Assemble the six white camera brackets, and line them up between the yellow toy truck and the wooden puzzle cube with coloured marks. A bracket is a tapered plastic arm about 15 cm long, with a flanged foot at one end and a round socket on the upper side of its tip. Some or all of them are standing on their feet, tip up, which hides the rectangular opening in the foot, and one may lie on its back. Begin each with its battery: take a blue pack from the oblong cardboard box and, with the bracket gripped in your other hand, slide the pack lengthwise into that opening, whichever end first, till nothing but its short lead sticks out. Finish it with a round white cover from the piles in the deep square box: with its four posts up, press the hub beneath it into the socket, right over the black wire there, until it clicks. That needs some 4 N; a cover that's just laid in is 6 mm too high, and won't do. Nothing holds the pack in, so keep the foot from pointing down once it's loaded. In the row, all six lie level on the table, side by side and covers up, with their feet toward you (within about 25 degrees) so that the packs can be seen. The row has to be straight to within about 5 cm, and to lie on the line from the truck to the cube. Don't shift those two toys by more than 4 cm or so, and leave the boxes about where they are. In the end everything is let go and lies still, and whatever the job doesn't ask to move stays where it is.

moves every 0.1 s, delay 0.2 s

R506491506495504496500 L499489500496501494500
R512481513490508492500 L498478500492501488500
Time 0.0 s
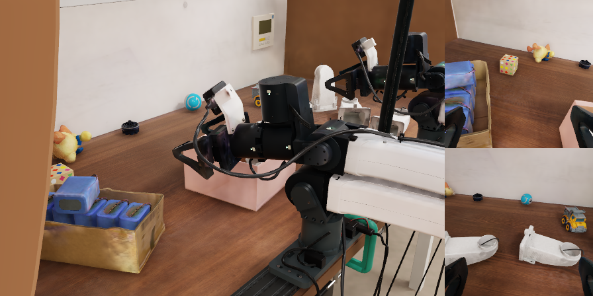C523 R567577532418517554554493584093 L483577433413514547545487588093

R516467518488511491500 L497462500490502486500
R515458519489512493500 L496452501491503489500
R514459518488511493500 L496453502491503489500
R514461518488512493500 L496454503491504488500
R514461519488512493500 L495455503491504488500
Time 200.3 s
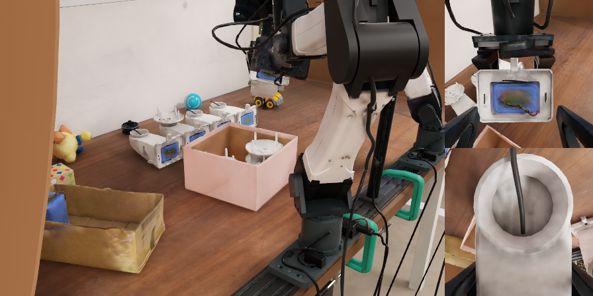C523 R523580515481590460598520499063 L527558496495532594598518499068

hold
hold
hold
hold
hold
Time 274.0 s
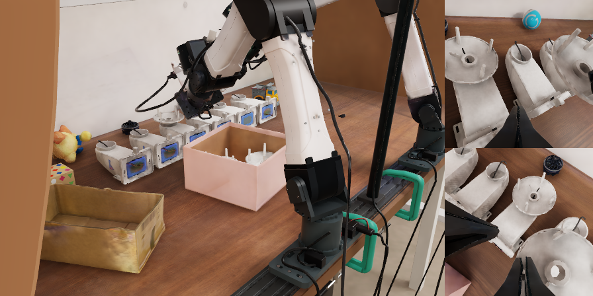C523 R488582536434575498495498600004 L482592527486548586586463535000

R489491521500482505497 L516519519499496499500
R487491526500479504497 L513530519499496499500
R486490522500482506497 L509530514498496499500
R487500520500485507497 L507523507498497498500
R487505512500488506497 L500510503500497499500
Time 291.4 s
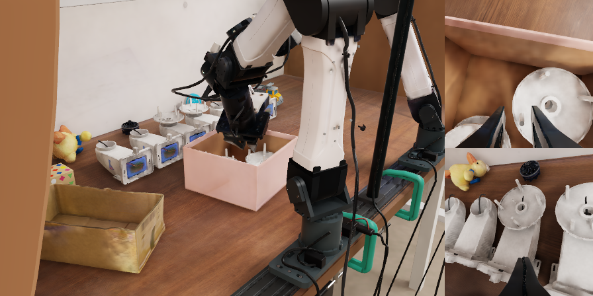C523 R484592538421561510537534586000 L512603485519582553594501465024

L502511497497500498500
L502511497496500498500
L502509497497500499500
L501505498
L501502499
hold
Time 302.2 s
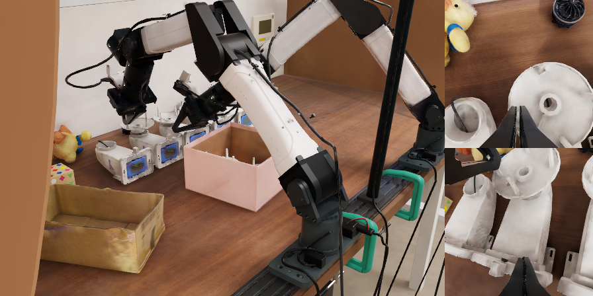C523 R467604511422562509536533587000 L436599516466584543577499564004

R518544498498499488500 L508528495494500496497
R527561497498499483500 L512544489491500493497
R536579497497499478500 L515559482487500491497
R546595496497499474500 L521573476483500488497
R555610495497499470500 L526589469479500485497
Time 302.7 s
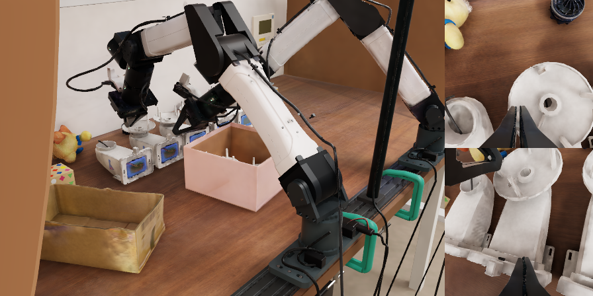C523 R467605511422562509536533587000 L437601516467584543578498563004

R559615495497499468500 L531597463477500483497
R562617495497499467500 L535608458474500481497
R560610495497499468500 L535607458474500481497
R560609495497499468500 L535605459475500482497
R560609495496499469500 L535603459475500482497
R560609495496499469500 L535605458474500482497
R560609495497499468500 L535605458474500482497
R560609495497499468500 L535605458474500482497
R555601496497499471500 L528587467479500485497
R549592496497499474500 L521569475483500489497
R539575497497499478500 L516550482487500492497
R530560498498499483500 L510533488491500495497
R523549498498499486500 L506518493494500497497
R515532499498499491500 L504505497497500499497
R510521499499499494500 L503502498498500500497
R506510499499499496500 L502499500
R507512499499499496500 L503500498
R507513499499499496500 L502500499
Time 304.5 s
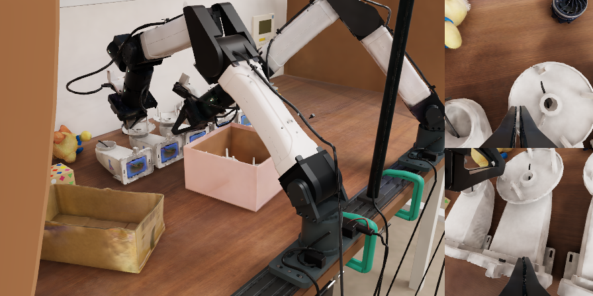C523 R466605511422562509536533587000 L437602516467584543577497563004

R508513499499499496500
R508513499499499496500
R508513499499499496500
R508513499499499496500
R507513499499499496500
R507512500499499496500
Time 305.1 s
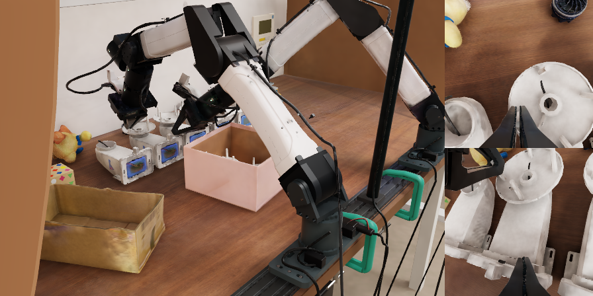C523 R466605511422562509536533587000 L437602516468585543577497563004

R507512500499499496500
R507512500499499496500
R507511499499499496500
R506510498499499497500
R505509498
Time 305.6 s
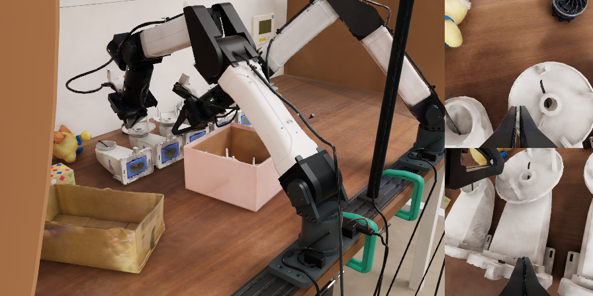C523 R466605511422562508536533587000 L437602516468585542577498563004

R505509499500500497500
R505509500500500497500
R505509500500500497500
R505509500
R505509500
R505509500500500497500
R505509500
R505509500
R505509500
R504504500500500498500
R502499500500500499500
R501485500500500502500 L500501500500500501520
R499470500500500505500 L500501499500500501520
R503464495502495506514 L500491500502500502513
R505457490504491508506 L501481502504500502500
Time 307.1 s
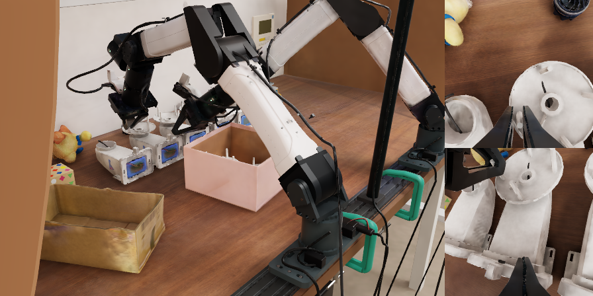C523 R467605511422562507535534587000 L437602515467585540577500564022

R510457483507484508500 L502468502506501503500
R511454478509480509500 L503455501507501504500
R508443474510476512507 L511450498511502503500
R507440471510473514507 L518445496515504502500
R508443469510472513506 L525451499522507500489
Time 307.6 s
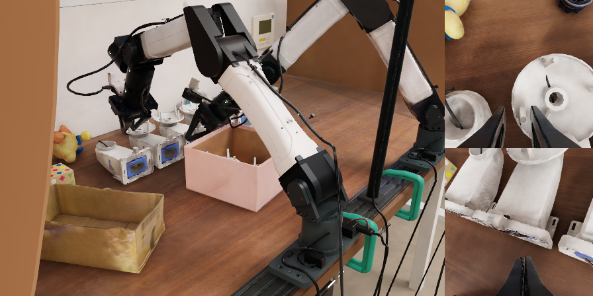C523 R476605505425566495521530593006 L438602513467586539577500564023

R510446467510471513500 L530461502527510496489
R511448466510471513505 L535472500528512493490
R511449465510471513500 L537478498528512491495
R512450463510470513505 L539477499529513490492
R513452463510470513500 L540473500530513490500
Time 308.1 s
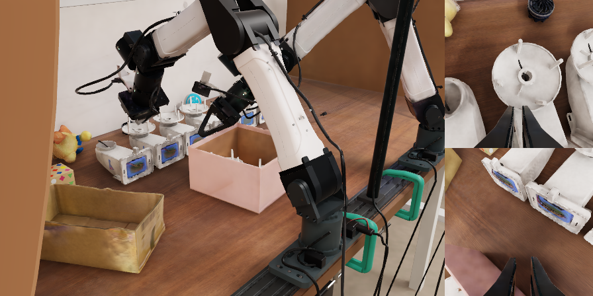C523 R485599494429567476488522597014 L448598511473575561582484556005

R514453462509469513505 L530470502523510492500
R515454461509469513500 L520469503516507494500
R516456460508469513505 L511467505512505497500
R514453463508469514500 L506466504510504500500
R513454462507469514500 L504467503510503501500
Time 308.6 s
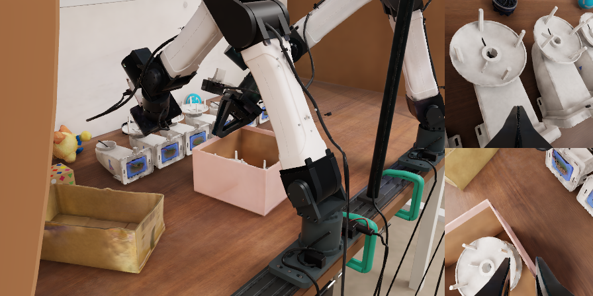C523 R494596482442570459456514589023 L456600510485564575583467544000

R507453465507471516500 L503467503509502501500
R494458477505479520500 L502472502508502501500
R486465485504486521500 L502483501505501500500
R484470491502491519500 L502495500
R487479494502494515500 L501502500
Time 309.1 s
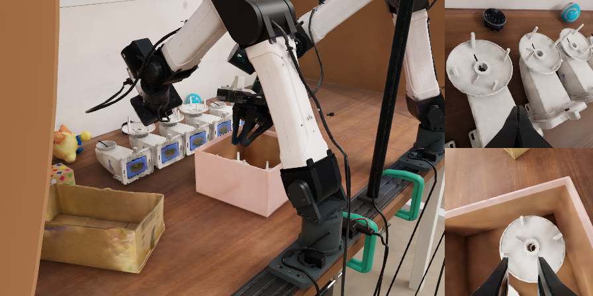C523 R503596471457573447431511571024 L457591511487558581585464540000

R487482495501496513500 L500502500
R487484496501498511500
R487485496501498510500
R486486497501498510500
R486487497501499509500
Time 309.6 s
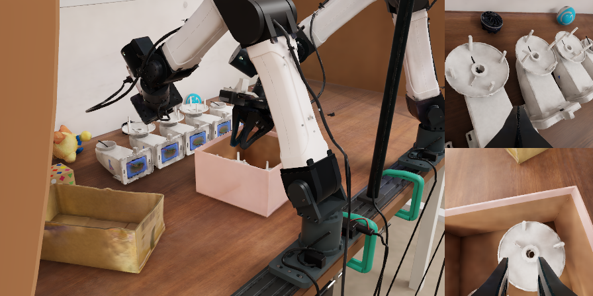C523 R504598470456571446428507569024 L458591511487558581584463539000

R486488497500499509500
R486488497500499509500
R486485497500499509500
R486482497500499509500
R485478497500499510500
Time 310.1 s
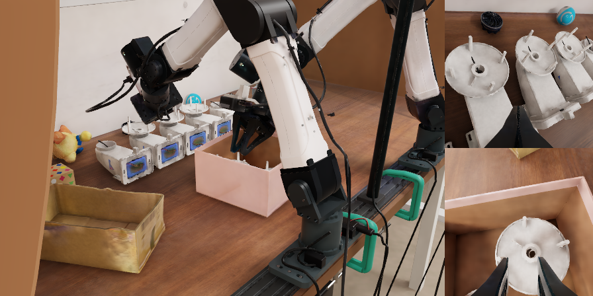C523 R504602470456571446427507568024 L458591511487558581584463539000

R485478497501499510500
R485478497501499509500
R484478497501499509500
R485478498501499509500
R486479499501500508500
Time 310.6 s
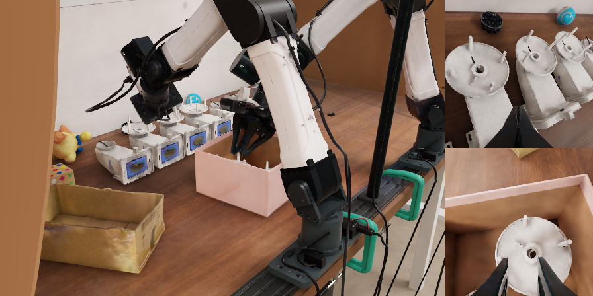C523 R504602469455571445427506568024 L458591511487558581584463539000

R490483500500500506500
R494488500500500504500
R496491501
R498492501
R499493501
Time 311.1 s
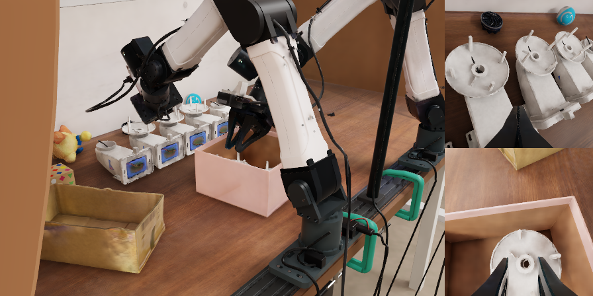C523 R501598469452568445426502567024 L458591511487558581584463539000

R499495501
hold
hold
hold
R504501497502497499500
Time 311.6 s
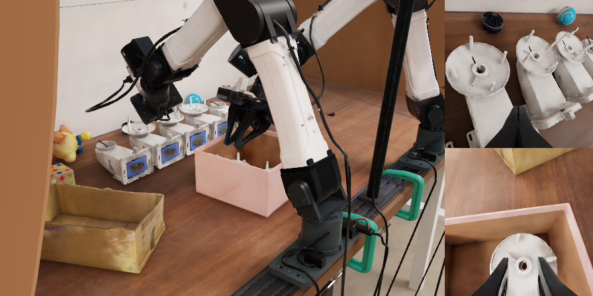C523 R500596469451568445426501567024 L457591510487558581584464540000

R508502493503494498500
R511503489504491497500
R512503487504489497500
R512503486504488498500
R512505486504488497500
R510513489503491497500
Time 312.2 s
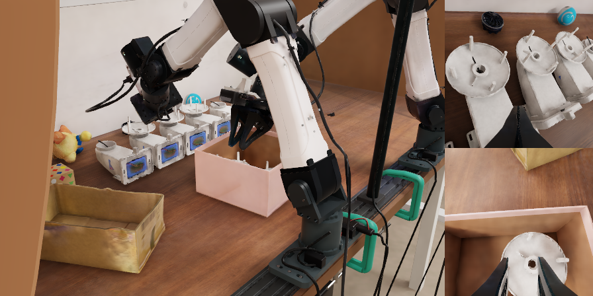C523 R503596466458572444420500560024 L457591510487558581584464540000

R506520493501494498500
R505524497500497497500
R507529498500498495500
R510534498500499493500
R512536498500499492500
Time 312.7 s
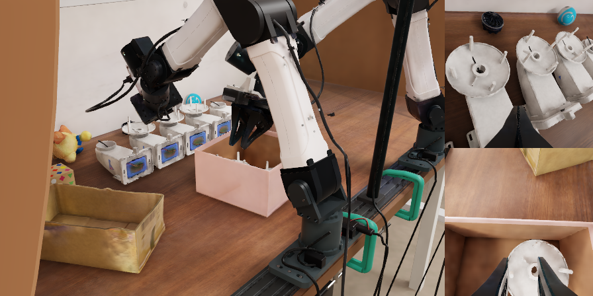C523 R503595463459571443416494554024 L457591510487558581584464540000

R514537498500499491500
R514534498500499491500
R513534498500499492500
R513534498500499492500
R514533498500499492500
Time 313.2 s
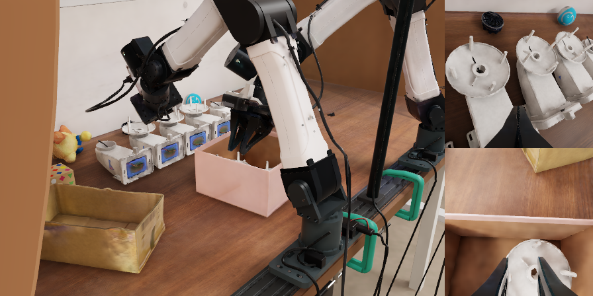C523 R503598463458571443416494554024 L457591510487558581584464540000

R514531498500499491500
R514528498500499492500
R513527498500499492500
R513527498500499492500
R513527498500499492500
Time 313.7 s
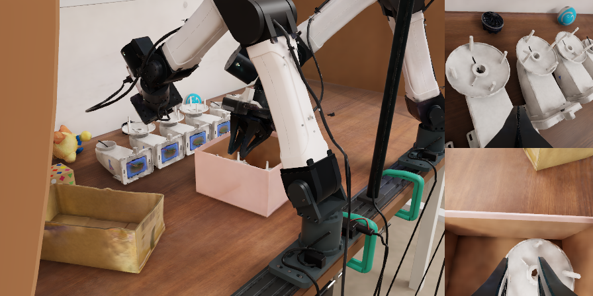C523 R503599463458571443416494554024 L457591510487558581584464540000

R511522498499499493500
R507512498499499496500
R503503499
hold
hold
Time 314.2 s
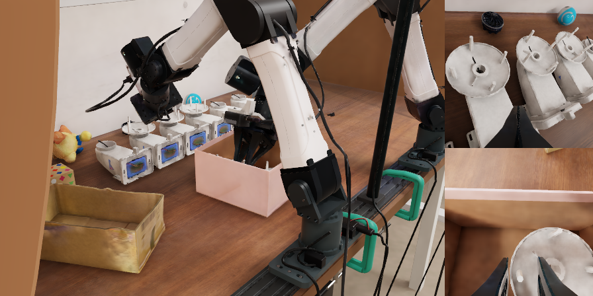C523 R506606463464574443416500554024 L457591510487558581584464540000

hold
hold
hold
R501502501500500500490
R502503501500500500490
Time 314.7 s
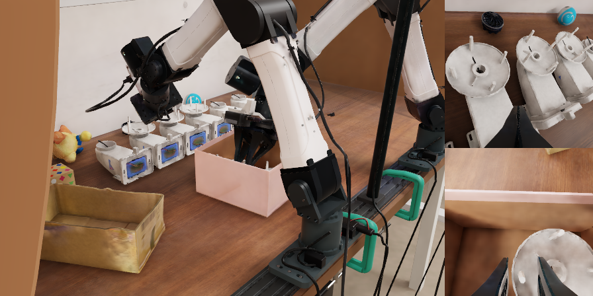C523 R506606463464573442415500553024 L457591510487558581584464540000

R501503501500500500481
R499500501500501500486
R498499501
R498499501
R498499501
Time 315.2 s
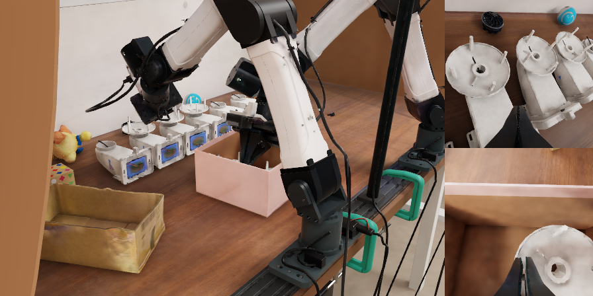C523 R507607463465574442415501553004 L457591510487558581584464540000

R498490501500501502497
R499480501
R504468502
R508456503500501501497
R505443503500501504497
R500436503500501507497
R494443502500501509497
R492443503500501509497
R494443503500501506497
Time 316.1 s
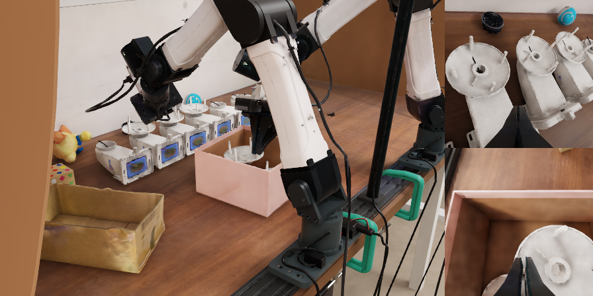C523 R513595463469576443415505553004 L457591510487558581584464540000

R493445503500501507497
R490446515500503509497
R490451527500505508497
R489462539500507508497
R487470544500508509497
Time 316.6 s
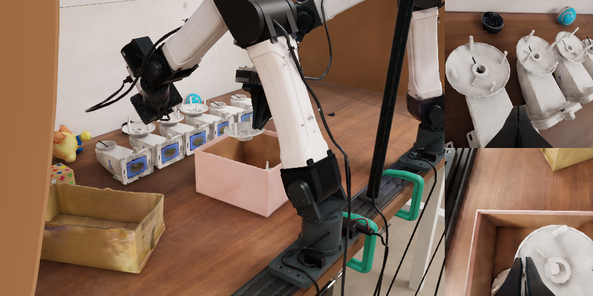C523 R513583466469576443417506555004 L457591510487558581584464540000

R489476545500508508497
R493477530501505507497
R493478530501504507497
R492478534501505507497
R490479543501507507497
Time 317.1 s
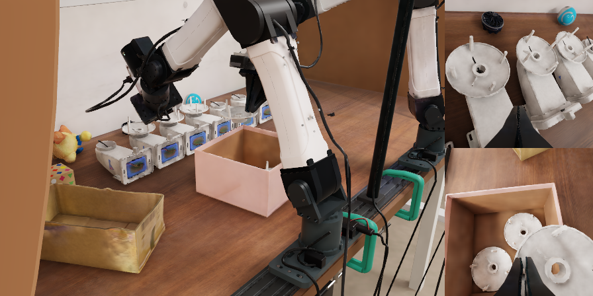C523 R510582482461576448423505564004 L457591510487558581584464540000

R491481533501505507497
R492484531501504506497
R491487535501505505497
R489488543501506504497
R491490533500505503497
